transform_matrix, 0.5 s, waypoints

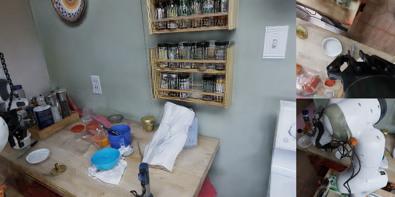R 253 357 62, -3 -2 -100, -35 94 -1, 41. Camera -84 -595 521, 78 52 -34, 53 -85 -9
matrix: -0.935 -0.353 -0.033 0.253 -0.352 0.936 -0.019 0.357 0.037 -0.007 -0.999 0.062; gripper: 0.041

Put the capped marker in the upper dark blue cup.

matrix: -0.929 -0.370 0.000 0.262 -0.370 0.929 -0.002 0.366 0.001 -0.002 -1.000 0.065; gripper: 0.042
